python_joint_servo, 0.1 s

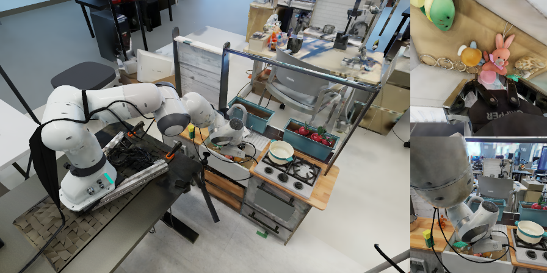R joints -35 87 16 -65 8 162 -67, 668 -249 89, 30 16 -94, -41 91 2, 60. Camera -171 -677 1152, 56 42 -71, 60 -80 0
arm.servo_j([-0.603, 1.513, 0.275, -1.139, 0.140, 2.819, -1.164])
arm.gripper.move(0.060)

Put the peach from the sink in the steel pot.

arm.servo_j([-0.591, 1.539, 0.266, -1.086, 0.131, 2.788, -1.167])
arm.gripper.move(0.020)
